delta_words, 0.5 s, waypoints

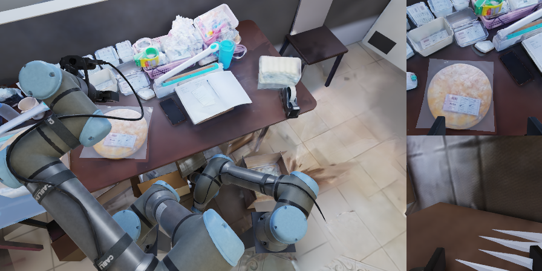R -128 1691 585, -39 81 44, 28 56 -78, 88. L -336 630 472, -2 86 51, 100 1 3, 87. Camera 1074, 0 88 47, 100 0 0

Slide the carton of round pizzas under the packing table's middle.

R left 16 up 4 near 7 cw 1 L right 0 open 1
